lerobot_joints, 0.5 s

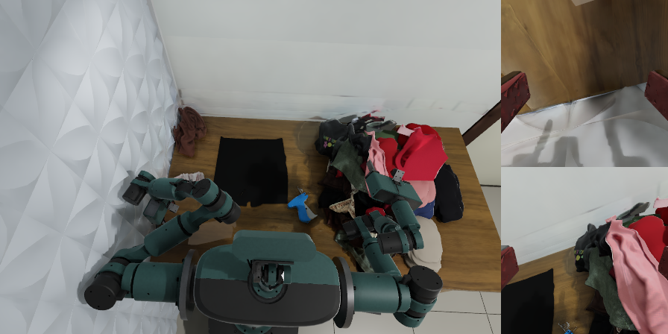R joints 150 -96 60 146 -14 -140 -142, 386 -382 395, 94 1 -35, -11 -94 -33, 86. L joints -45 143 -63 139 93 -59 -5, 290 365 137, -5 -3 -100, -96 26 4, 70. Camera -96 45 1233, 49 1 -87, 4 -100 2
{"right_j1.pos": 150.3, "right_j2.pos": -95.7, "right_j3.pos": 60.3, "right_j4.pos": 146.2, "right_j5.pos": -13.6, "right_j6.pos": -139.9, "right_j7.pos": -141.6, "right_grip.pos": 100, "left_j1.pos": -45.5, "left_j2.pos": 143.4, "left_j3.pos": -62.5, "left_j4.pos": 139.2, "left_j5.pos": 93.2, "left_j6.pos": -58.9, "left_j7.pos": -5.0, "left_grip.pos": 82}

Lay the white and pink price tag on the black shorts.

{"right_j1.pos": 150.3, "right_j2.pos": -95.7, "right_j3.pos": 60.3, "right_j4.pos": 146.2, "right_j5.pos": -13.6, "right_j6.pos": -139.9, "right_j7.pos": -141.6, "right_grip.pos": 100, "left_j1.pos": -51.3, "left_j2.pos": 142.3, "left_j3.pos": -88.9, "left_j4.pos": 129.0, "left_j5.pos": 112.5, "left_j6.pos": -48.2, "left_j7.pos": -14.4, "left_grip.pos": 80}
